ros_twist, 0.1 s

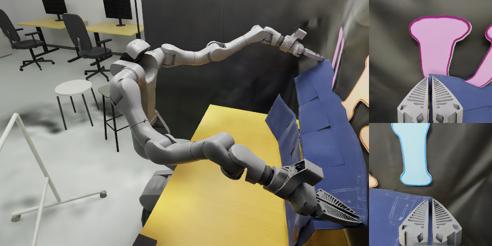R 594 -471 354, 95 -2 -31, -2 -100 0, 9. L 624 527 476, 95 -2 -31, -2 -100 1, 8. Base. Camera 282 -937 894, -26 78 -56, 95 32 0

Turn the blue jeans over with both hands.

right_twist: {linear: {x: 0.000, y: 0.000, z: 0.000}, angular: {x: 0.00, y: 0.00, z: 0.00}}
right_gripper: {position: 0.005}
left_twist: {linear: {x: 0.000, y: 0.000, z: 0.000}, angular: {x: 0.00, y: 0.00, z: 0.00}}
left_gripper: {position: 0.005}
cmd_vel: {linear: {x: 0.000, y: 0.000}, angular: {z: 0.00}}
